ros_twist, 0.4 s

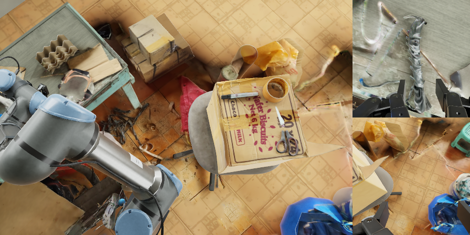R 375 -332 548, 48 2 -88, 3 -100 -1, 87. L 216 895 72, 0 0 -100, 100 4 0, 41. Camera 181 225 1297, 20 10 -97, 46 -89 0

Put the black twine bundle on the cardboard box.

right_twist: {linear: {x: 0.000, y: 0.000, z: 0.000}, angular: {x: 0.00, y: 0.00, z: 0.00}}
right_gripper: {position: 0.087}
left_twist: {linear: {x: 0.001, y: 0.002, z: -0.013}, angular: {x: 0.00, y: 0.00, z: 0.06}}
left_gripper: {position: 0.040}
